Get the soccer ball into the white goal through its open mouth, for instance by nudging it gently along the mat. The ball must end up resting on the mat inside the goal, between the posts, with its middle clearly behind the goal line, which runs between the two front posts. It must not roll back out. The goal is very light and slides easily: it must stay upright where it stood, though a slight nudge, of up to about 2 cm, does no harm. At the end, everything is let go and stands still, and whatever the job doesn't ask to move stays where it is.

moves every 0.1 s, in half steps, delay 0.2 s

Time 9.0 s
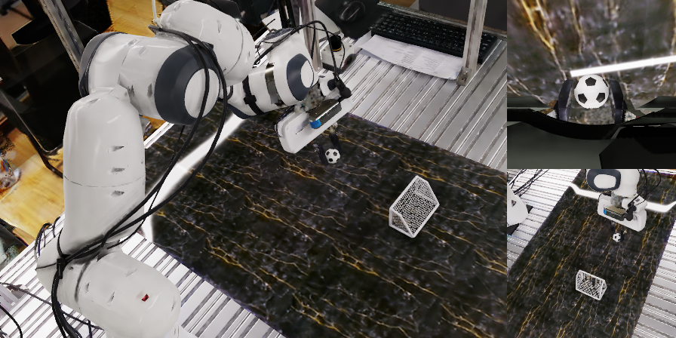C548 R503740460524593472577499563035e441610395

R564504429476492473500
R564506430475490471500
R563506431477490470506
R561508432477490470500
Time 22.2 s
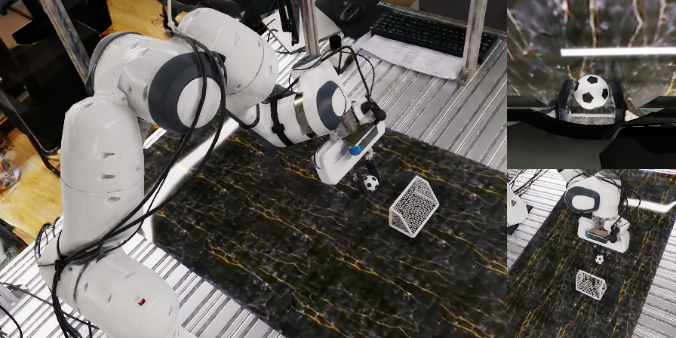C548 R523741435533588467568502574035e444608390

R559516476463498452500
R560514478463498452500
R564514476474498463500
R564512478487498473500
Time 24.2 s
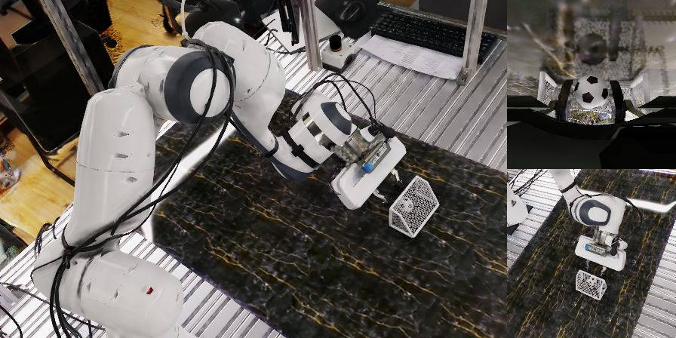C548 R540747422558562447567501574035e445620403

R511500489
R511500489
R508500493
R505500496
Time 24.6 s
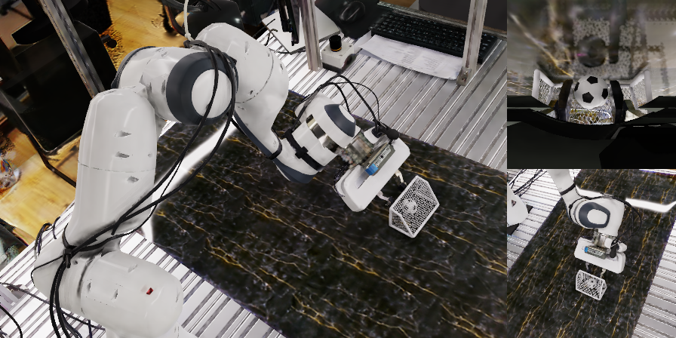C548 R542748421558562447567501574035e446621403

hold
hold
hold
R499500498500500500519
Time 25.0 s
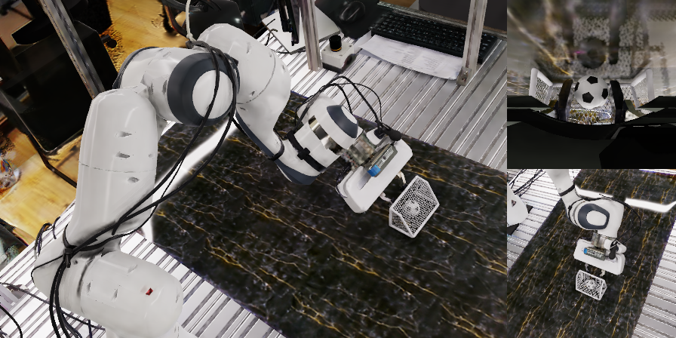C548 R543748420558562447567501574035e446621403

R499500498500500500519
R499500498500500500510
hold
hold
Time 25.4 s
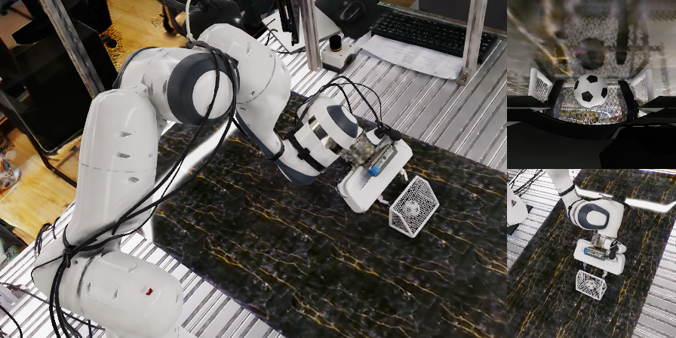C548 R543748420558562447567501574053e446621403

hold
R485494511
R472490520
R446484542
R424474557
R399466569
R382460572
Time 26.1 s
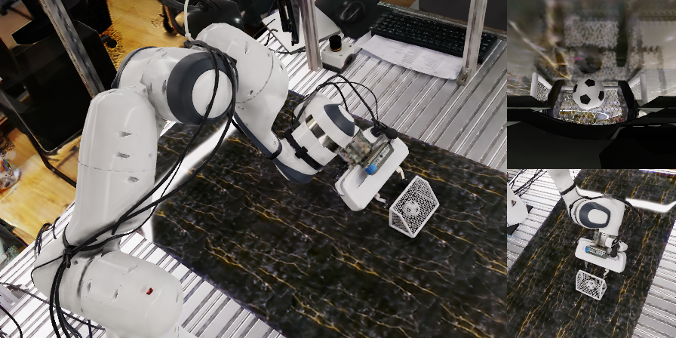C548 R542748423559562448566501575054e446621403

R378462565498506501500
R378466556498506501500
R392470542497508503500
R404474530497508503500
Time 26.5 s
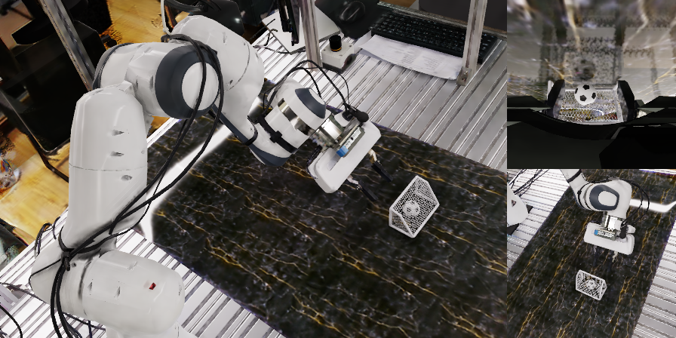C548 R527745437561562450564499576054e438619405

R423478518497508503500
R438480512499508503500
R455484501499508503500
R467486494498508501500
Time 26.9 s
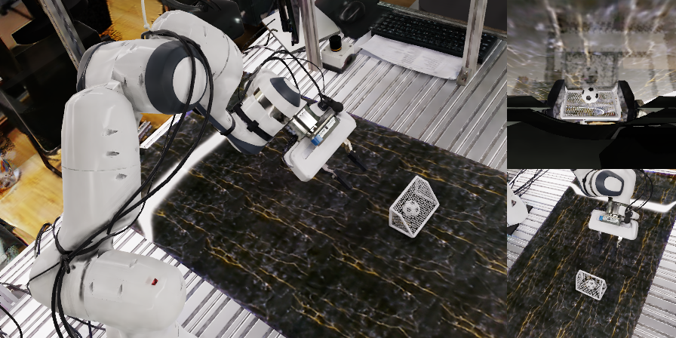C548 R515742444560562449564500577054e433617406

R476486488496508502500
R478488488496508502500
R477488490497508503500
R477488490499506503500
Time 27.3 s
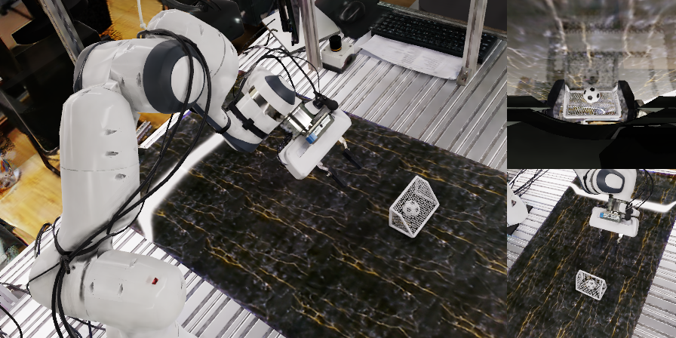C548 R513742445560562449565499576054e432617406

R480490493
R484492493
R491494493
R495498493
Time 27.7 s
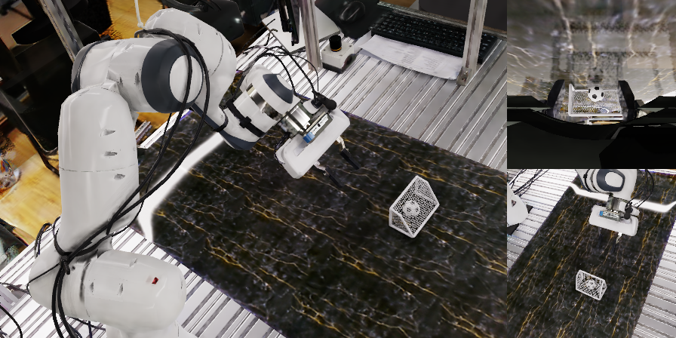C548 R511741445559562448567500575054e432616406

R500500496
hold
hold
hold
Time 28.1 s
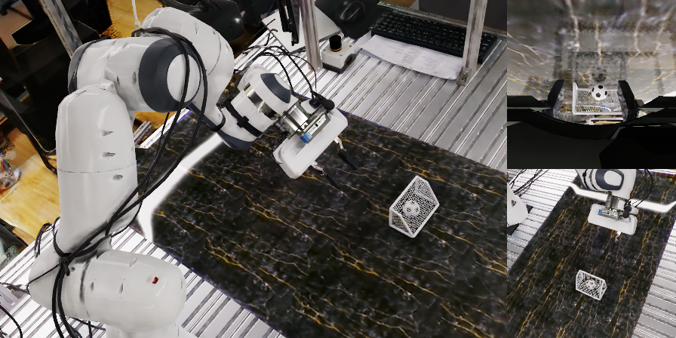C548 R510740444558562447567500574054e431615405

hold
hold
hold
hold
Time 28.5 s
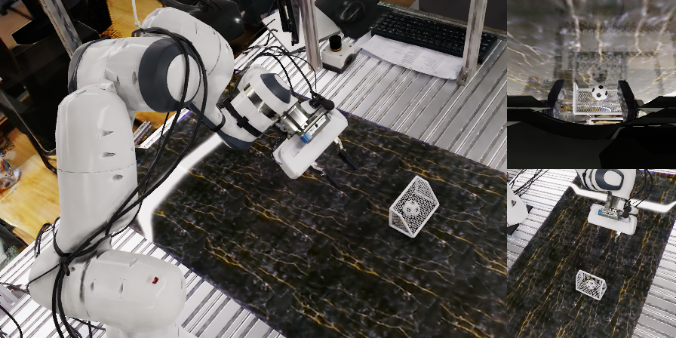C548 R510740444558562447567500574054e431615405

hold
hold
hold
hold
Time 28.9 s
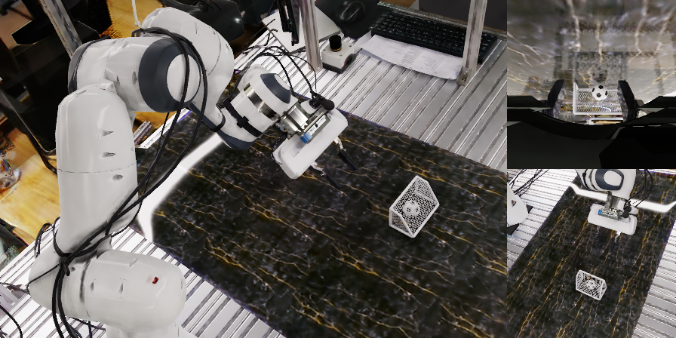C548 R510740444558562447567500574054e431615405

hold
hold
R502502504
R502502504
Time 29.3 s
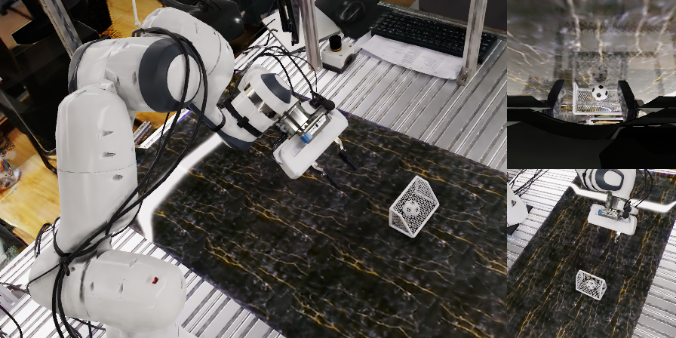C548 R510740444558562447567501574054e431615405

done
